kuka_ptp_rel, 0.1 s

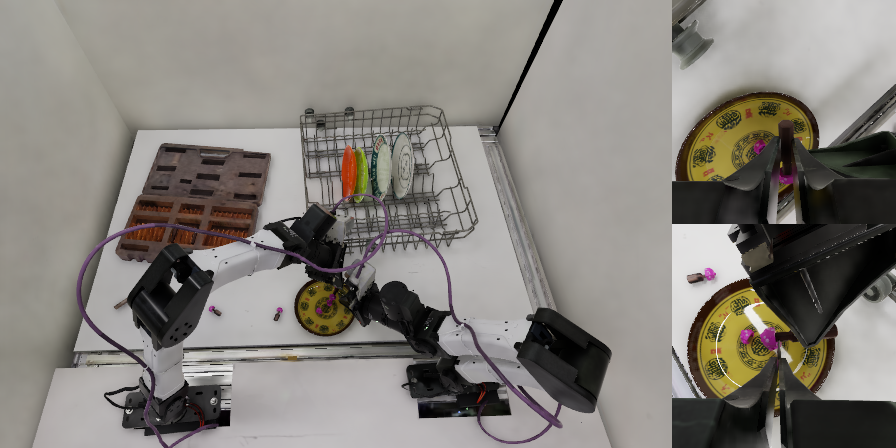R joints 50 61 6 31 0 0, 189 -80 69, 59 70 -39, 76 -64 0, 2. L joints -50 112 76 -26 19 -25, 232 -71 72, 6 -56 -82, -51 -73 46, 11. Camera -166 -9 984, 52 -7 -85, -10 -99 2

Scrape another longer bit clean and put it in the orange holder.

R: PTP_REL {A1 0.02, A2 0.17, A3 -0.05, A4 0.17, A5 0.05, A6 0.01}
R: GRIP(0.0)
L: GRIP(0.0)
